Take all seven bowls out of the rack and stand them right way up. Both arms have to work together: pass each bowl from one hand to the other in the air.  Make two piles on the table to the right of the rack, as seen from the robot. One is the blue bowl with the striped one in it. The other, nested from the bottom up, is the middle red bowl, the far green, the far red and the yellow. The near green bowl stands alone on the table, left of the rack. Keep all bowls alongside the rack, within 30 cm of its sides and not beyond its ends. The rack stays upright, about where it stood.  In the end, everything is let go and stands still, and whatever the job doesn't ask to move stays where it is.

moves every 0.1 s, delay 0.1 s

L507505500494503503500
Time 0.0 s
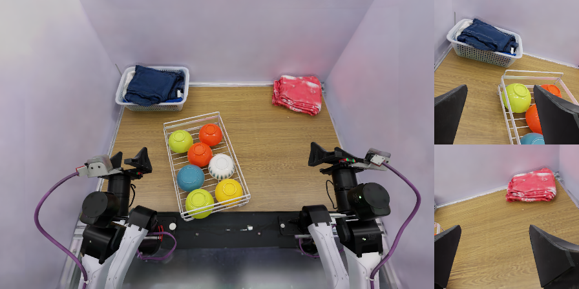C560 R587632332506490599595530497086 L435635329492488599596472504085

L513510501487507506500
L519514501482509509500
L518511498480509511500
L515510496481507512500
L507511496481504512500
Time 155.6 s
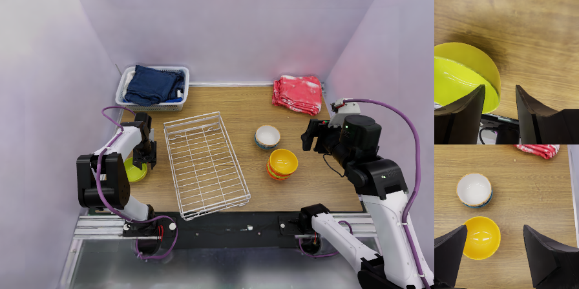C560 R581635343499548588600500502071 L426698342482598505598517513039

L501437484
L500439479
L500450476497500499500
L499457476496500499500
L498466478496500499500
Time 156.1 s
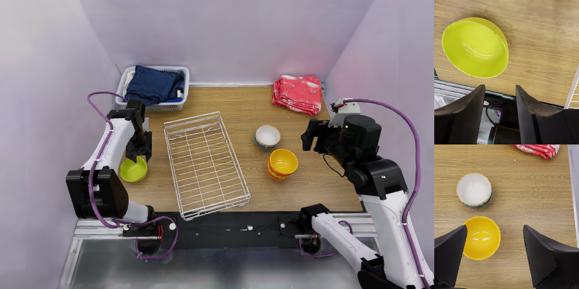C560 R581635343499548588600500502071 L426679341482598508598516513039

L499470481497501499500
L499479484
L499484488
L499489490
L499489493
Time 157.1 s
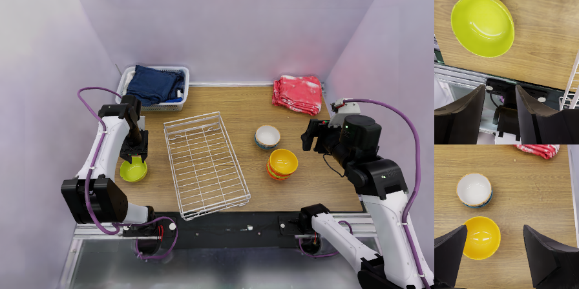C560 R581635343499548588600500502071 L426671336482598506598517513039

hold
hold
L501501501
L501501502
L501501502
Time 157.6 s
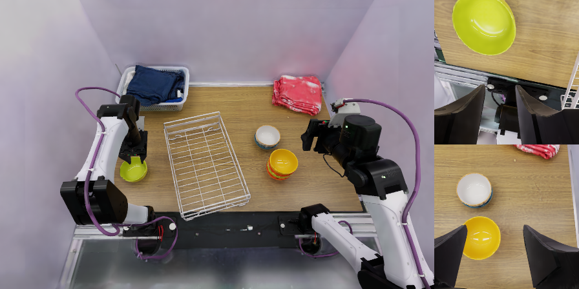C560 R581635343499548588600500502071 L426670335482598505598517512039

hold
hold
hold
hold
hold
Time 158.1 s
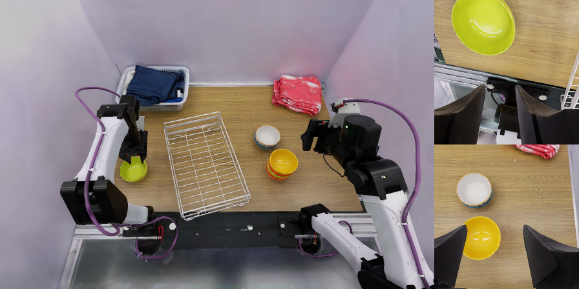C560 R581635343499548588600500502071 L426670335483598506598516512039

hold
hold
hold
hold
hold
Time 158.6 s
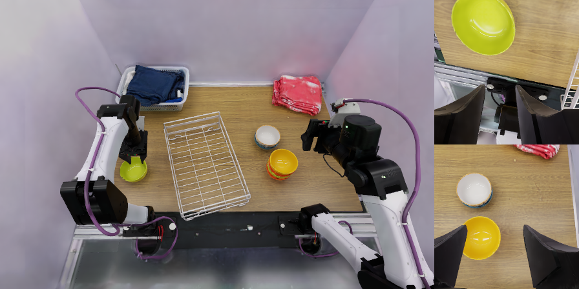C560 R581635343499548588600500502071 L426670335483598506598516512039

done
